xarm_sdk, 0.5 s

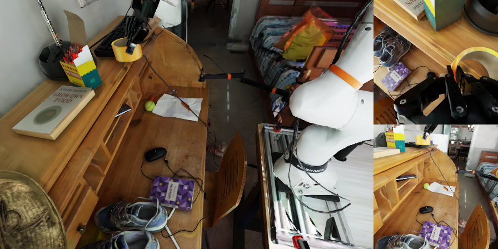R 632 -92 667, 37 40 -84, 68 -73 -5, 12. Camera 327 443 925, 15 -68 -72, -98 -21 0
arm.set_servo_cartesian([632.3, -91.9, 667.4, -176.6, -32.7, 41.4])
arm.set_gripper_position(116)

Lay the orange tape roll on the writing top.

arm.set_servo_cartesian([568.9, -115.3, 664.1, -168.3, -30.8, 53.8])
arm.set_gripper_position(0)
